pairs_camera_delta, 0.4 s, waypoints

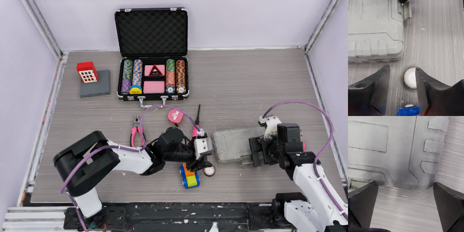R 319 134 977, -14 -10 99, 96 -25 11, 78. L 123 148 947, 94 9 33, 9 86 -49, 38. Camera 971, -2 -49 -87

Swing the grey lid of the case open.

R: position x=-3 y=-3 z=-11 rotation rx=-4.7 ry=+0.4 rz=+0.6 grip=-13 | L: position x=+1 y=-1 z=+2 rotation rx=-0.3 ry=+0.0 rz=-0.2 grip=-1
